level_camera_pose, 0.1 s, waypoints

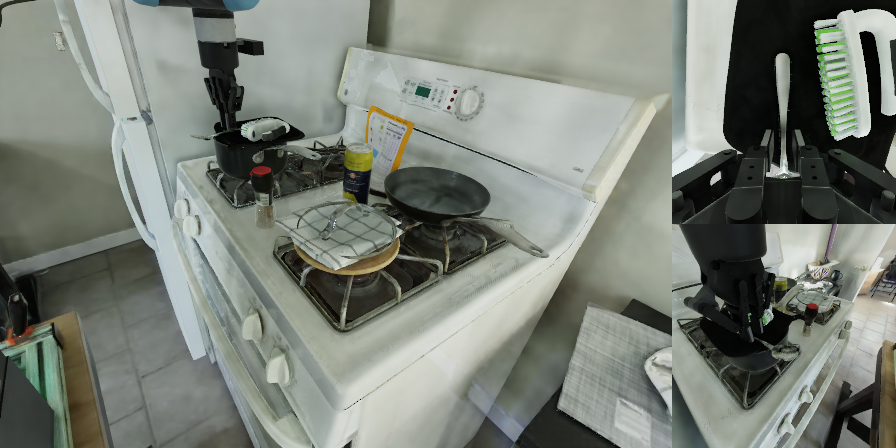R -233 217 744, 0 100 0, 69 0 -72, 19. Camera 373, 2 55 84, 100 -4 0
R442554436500600500569500428019

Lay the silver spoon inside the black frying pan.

R442555436
